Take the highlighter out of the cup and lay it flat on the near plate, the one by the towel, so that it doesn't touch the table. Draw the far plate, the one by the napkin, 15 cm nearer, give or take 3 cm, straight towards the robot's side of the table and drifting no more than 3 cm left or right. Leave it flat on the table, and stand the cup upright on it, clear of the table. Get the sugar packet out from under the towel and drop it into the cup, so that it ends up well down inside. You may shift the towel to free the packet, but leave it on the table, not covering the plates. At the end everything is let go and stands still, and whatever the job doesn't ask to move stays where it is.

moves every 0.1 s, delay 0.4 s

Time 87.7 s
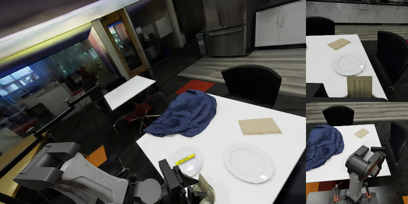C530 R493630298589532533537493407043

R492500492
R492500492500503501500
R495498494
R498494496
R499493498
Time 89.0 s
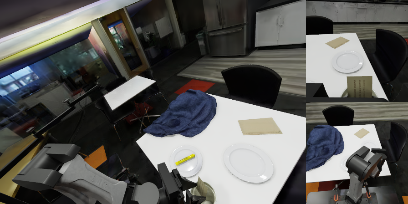C530 R491631296589532532535494407043

R500500500500500500511
hold
hold
hold
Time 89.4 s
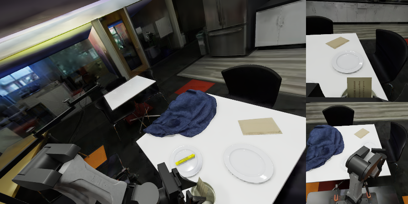C530 R491631296589532532535494407062

hold
R505479510499498495500
R510458520498495489500
R510460528492492492495
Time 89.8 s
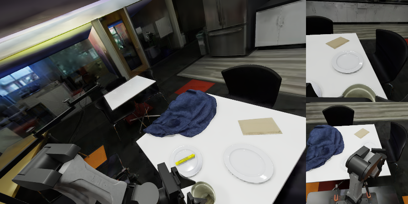C530 R491631296589532532535494407060

R508475532487490498495
R505501526483491506490
R505514519481493508493
R501522509484497508494
R500524501488499506500
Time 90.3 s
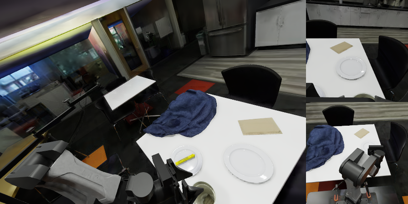C530 R490624302588531536541490409055

R498528497491501507500
R496529498493500508500
R497521501495500506500
R502518499496500502500
